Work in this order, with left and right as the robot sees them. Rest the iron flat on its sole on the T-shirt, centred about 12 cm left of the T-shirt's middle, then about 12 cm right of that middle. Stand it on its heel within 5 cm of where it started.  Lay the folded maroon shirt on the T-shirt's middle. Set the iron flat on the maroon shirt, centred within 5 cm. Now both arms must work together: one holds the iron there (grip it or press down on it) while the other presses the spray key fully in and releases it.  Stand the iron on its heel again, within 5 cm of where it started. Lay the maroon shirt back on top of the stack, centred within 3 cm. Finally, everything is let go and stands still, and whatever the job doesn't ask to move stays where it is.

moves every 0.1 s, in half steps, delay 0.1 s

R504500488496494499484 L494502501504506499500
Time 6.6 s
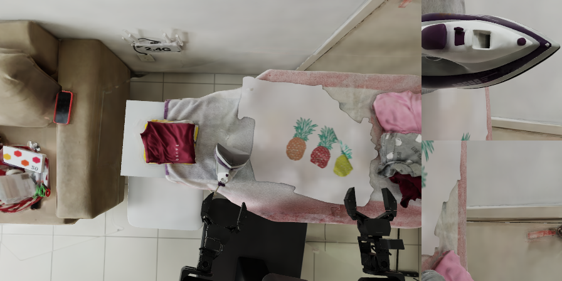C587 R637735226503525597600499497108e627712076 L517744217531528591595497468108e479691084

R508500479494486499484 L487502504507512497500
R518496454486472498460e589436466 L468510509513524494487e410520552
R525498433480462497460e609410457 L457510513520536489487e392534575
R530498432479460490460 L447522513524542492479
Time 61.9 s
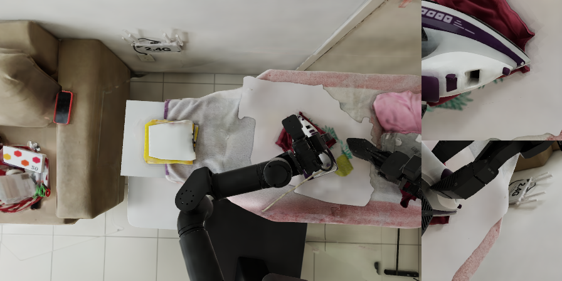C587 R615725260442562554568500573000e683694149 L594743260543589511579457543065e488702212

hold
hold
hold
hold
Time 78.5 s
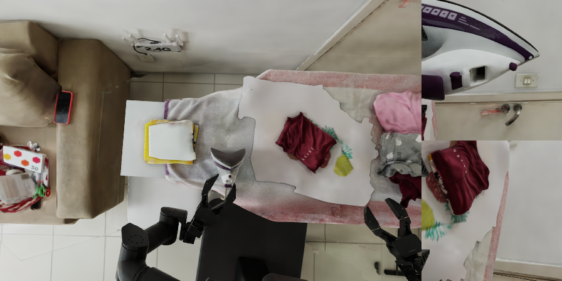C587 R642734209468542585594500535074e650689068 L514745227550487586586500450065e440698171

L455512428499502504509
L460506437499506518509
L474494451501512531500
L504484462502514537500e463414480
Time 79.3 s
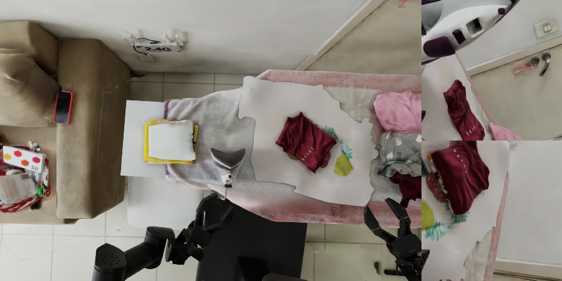C587 R642734209468542585594500535074e650689068 L516745208564509576570535437076e431675165

L615472489505518543500
L614474497505518543494
L609478506505520543494
L600480521505520543491
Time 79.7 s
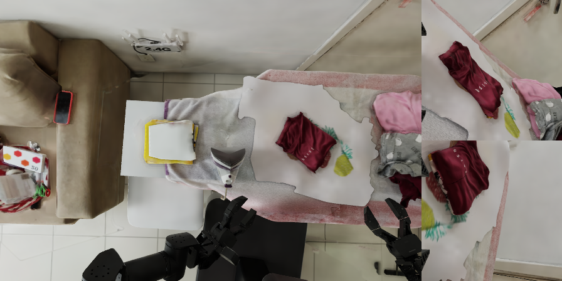C587 R642734209468542585594500535074e650689068 L538744206567532567544557430073e430667165

L598484531505520543494
L594486544507520542492
L590492556509522544494
L583498571509522546492e612662608
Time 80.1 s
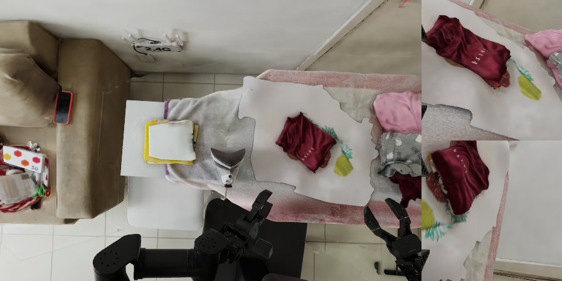C587 R642734209468542585594500535074e650689068 L555746212561553558511567427065e436681174

L582500581509520546495e644612646
L575514584506518550490e660536673
L571516587508522548492
L553516582509518542489
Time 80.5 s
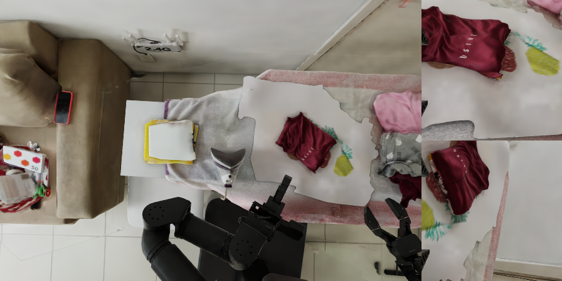C587 R642734209468542585594500535074e650689068 L570749226548571551477567429055e461699200

L540512578508514536493
L528508551506510525494
L518502537506504515500
L508504513501502506500
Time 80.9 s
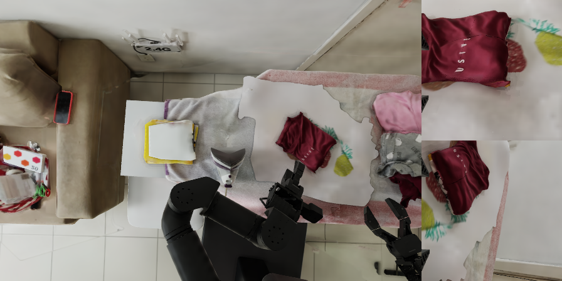C587 R642734209468542585594500535074e650689068 L578751238537578551457563435046e478688216

L501502506
hold
hold
hold
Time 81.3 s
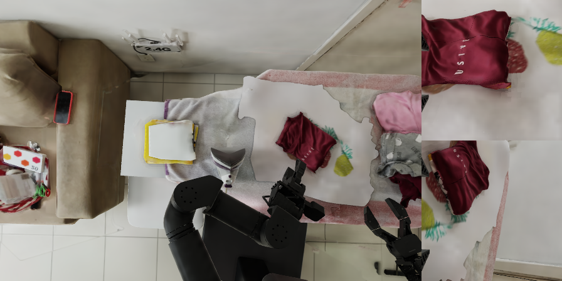C587 R642734209468542585594500535074e650689068 L578751239536578551455562436045e480687218

L505510509
L508518515500502502500
L514536525500504502500
L521550532
L519554534500502500500
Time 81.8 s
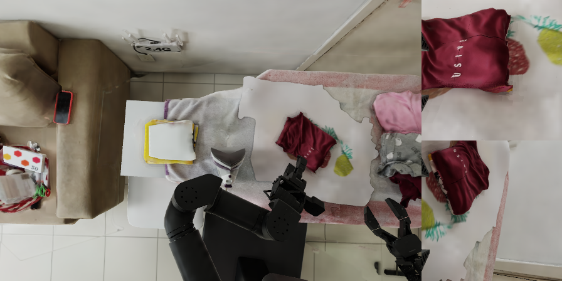C587 R642734209468542585594500535074e650689068 L581756243537578550454562437045e481688217

L518548527
L511534520
L510522512
L502514500500500500484
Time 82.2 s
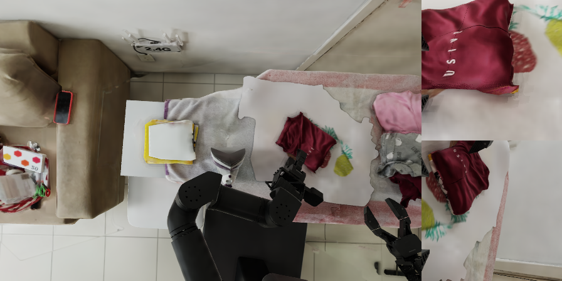C587 R642734209468542585594500535074e650689068 L584764248537578550453562437045e482691216

L496512489500500500484
L492512485500500500470
L492510485498500500478
L495506491498500500473
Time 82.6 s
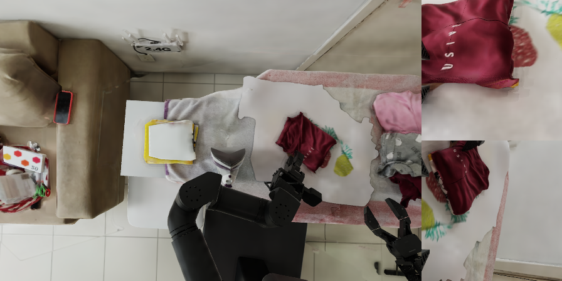C587 R642734209468542585594500535074e650689068 L583766247537578550454562437022e482693216

L499502496500500500483
L501500496500502500490
L501500496500502500491
L500500498500500500491
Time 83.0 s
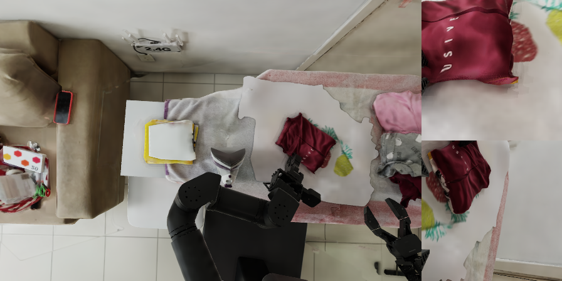C587 R642734209468542585594500535074e650689068 L582767246537579549453562437010e482693216

hold
L502486498
L502472498
L504450501
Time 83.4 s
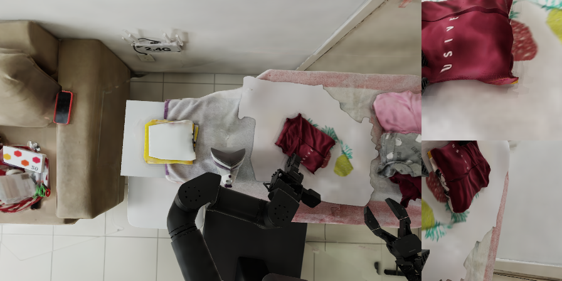C587 R642734209468542585594500535074e650689068 L582766246536579549453561436010e482692216

L503434505
L503444505
L503460507e496490501
L500482502e494500499
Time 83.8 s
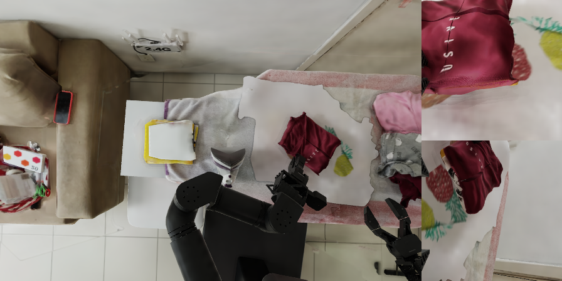C587 R642734209468542585594500535074e650689068 L583756246537579549453561437010e482688218

L500494502
hold
hold
hold
hold
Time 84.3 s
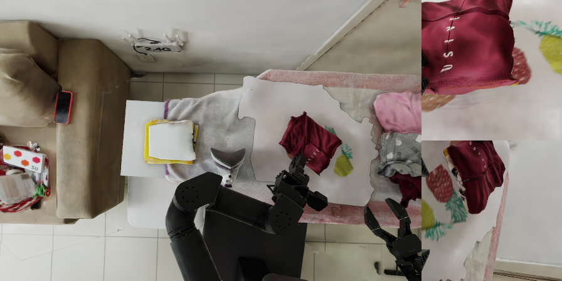C587 R642734209468542585594500535074e650689068 L583754246537579549453562437010e481687218

hold
L489486504
L477472506500498500491
L453436516502492500491
L434410519502490498491
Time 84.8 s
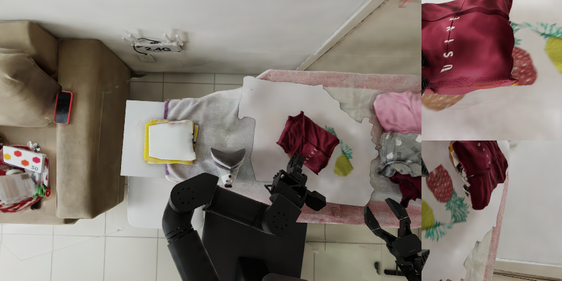C587 R642734209468542585594500535074e650689068 L578751247535579549454561435010e478685217

L425392526502488498491
L421390525502488498491
L416388529504488499491
L411394526502488498491
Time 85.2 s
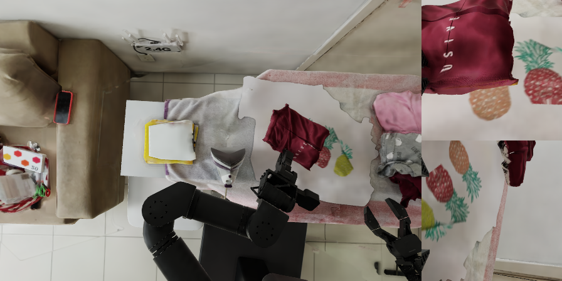C587 R642734209468542585594500535074e650689068 L562731251531580552460561431010e464674213

L402406526502486498491
L394416527504484499491
L382432525504484499491e418486411
L379444522502484498491e421494400
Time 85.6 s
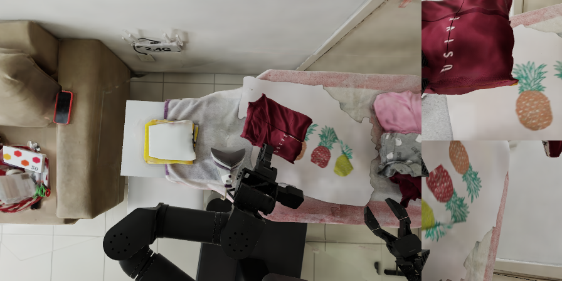C587 R642734209468542585594500535074e650689068 L541714255525579556467561428010e448666200

L371468521500482498491
L367478520500482500491
L361490517500480500491
L362498513502480500491
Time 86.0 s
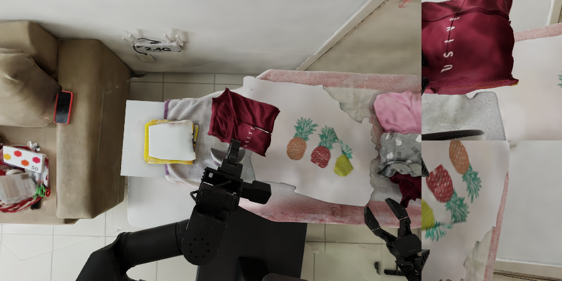C587 R642734209468542585594500535074e650689068 L514708259519579558476561425010e434664177

L361510505502480500491
L363522493500478500491
L370542474498478500491
L381554460498478500491e502464391
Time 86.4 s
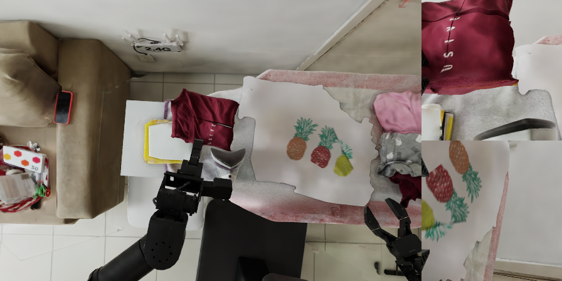C587 R642734209468542585594500535074e650689068 L487710259510578562487563423010e429661154

L399574447496478499491e509458400
L413582441496480501491
L442594444496486499491
L457596454498490500491
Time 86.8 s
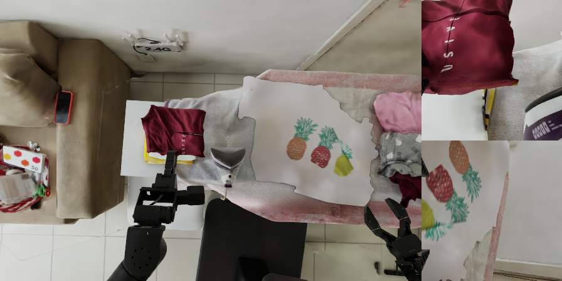C587 R642734209468542585594500535074e650689068 L468722251502578563497563422010e430656136

L475594467496494497491
L482590477496496497491e497488518
L490580488e495492532
L496578489
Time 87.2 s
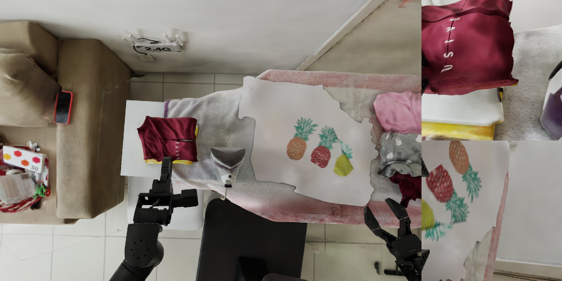C587 R642734209468542585594500535074e650689068 L462741245499577563501563423010e430654134

L497572493
L497570495
L497556495
L497544495
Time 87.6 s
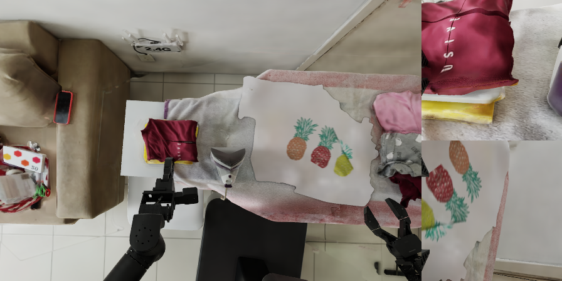C587 R642734209468542585594500535074e650689068 L461753245500578563501563422010e429656140

L498520502498498502514
L499504504498498502511
L502494511500500500520
L502492512500500498514
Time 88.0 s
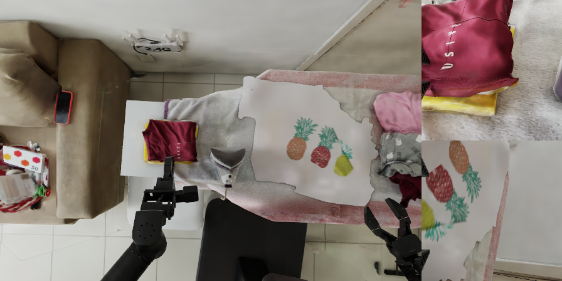C587 R642734209468542585594500535074e650689068 L461758245498579562502562421020e429657143

L501494508500500498510
L499498504
hold
hold
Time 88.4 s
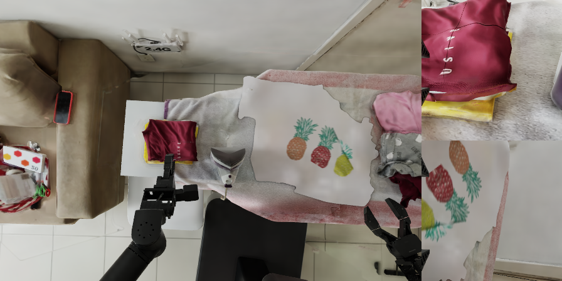C587 R642734209468542585594500535074e650689068 L461757246499578562502562422031e429657143

hold
L499490494
L500480486
L503458470500500500508
L505442456500502500508
L505440456502502500510
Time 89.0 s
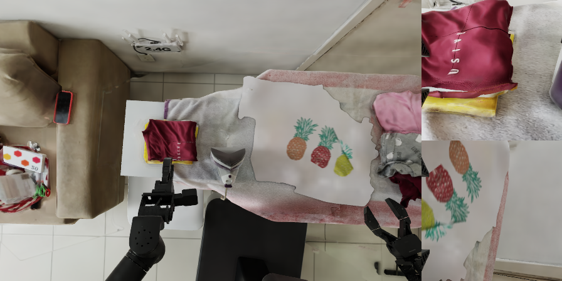C587 R642734209468542585594500535074e650689068 L461751241499579561502561421035e430654137

L505446460502500500506
L505464470500500500505
L505476483e512474480
L505490493e505482495
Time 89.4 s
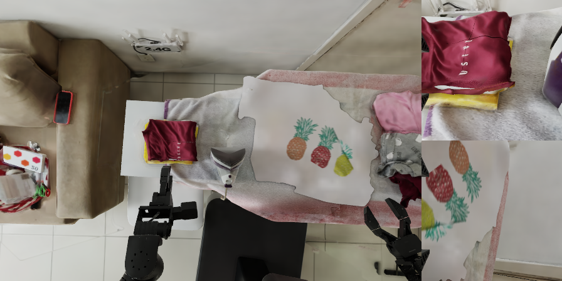C587 R642734209468542585594500535074e650689068 L461742234499578562502562422043e433649126

L503498496
hold
hold
hold
hold
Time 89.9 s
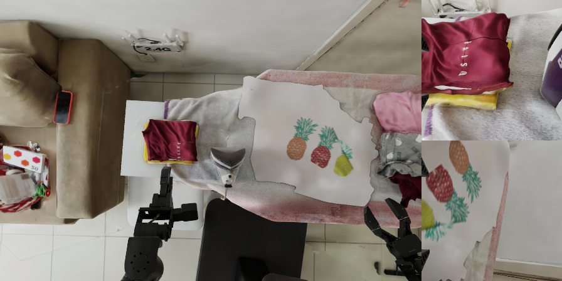C587 R642734209468542585594500535074e650689068 L461741234499578562502562422044e434647126

hold
hold
hold
hold
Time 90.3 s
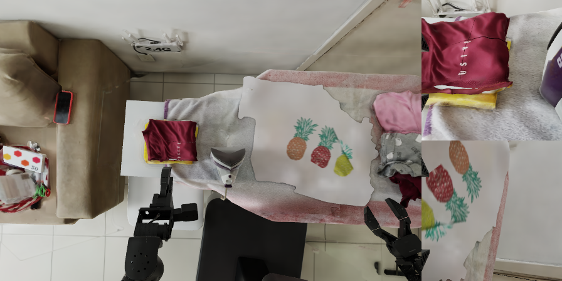C587 R642734209468542585594500535074e650689068 L461741234499579562502562422044e434647126

hold
hold
hold
hold
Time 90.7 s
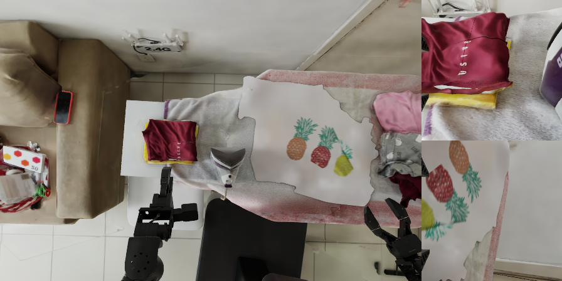C587 R642734209468542585594500535074e650689068 L461741234499579562502562422044e434647126

hold
hold
hold
hold
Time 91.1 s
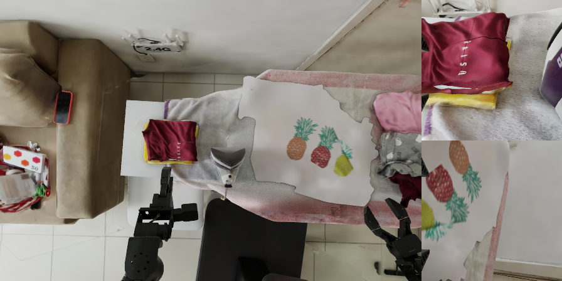C587 R642734209468542585594500535074e650689068 L461741234499579562502562422044e434647126

done
